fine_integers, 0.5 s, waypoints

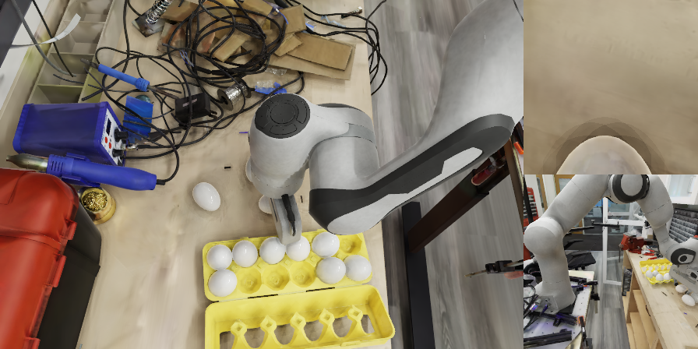R 654 76 28, -1 0 -100, 30 -95 0, 66. Camera 666 364 711, 2 -45 -89, -100 -6 1
65352,7625,2763,31018,4778,-104,6611

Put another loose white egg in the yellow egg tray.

65126,7690,3130,31073,4792,3,3950
